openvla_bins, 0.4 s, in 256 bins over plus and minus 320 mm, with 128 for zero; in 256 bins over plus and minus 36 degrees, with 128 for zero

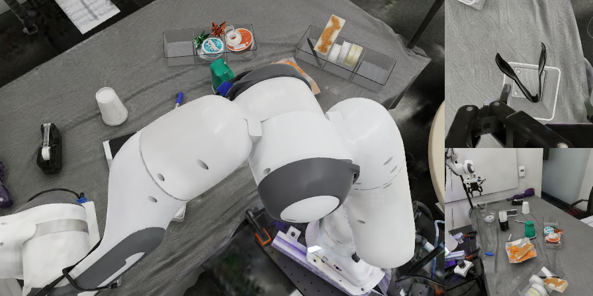R -290 264 831, 22 37 90, 28 87 -42, 84. Camera 1055, -1 -45 -89

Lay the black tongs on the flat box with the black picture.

132 136 144 129 131 135 102
